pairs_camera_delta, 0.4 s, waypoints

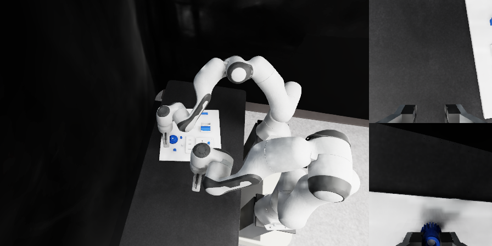R -113 84 1434, -1 52 86, -6 -85 52, 15. L 69 256 1132, 0 52 85, 18 -84 52, 27. Camera 1298, 0 -53 -85

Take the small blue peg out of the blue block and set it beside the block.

R: position x=+14 y=-54 z=-12 rotation rx=-0.4 ry=+2.0 rz=+2.7 grip=-15 | L: position x=+0 y=+0 z=+0 grip=-1
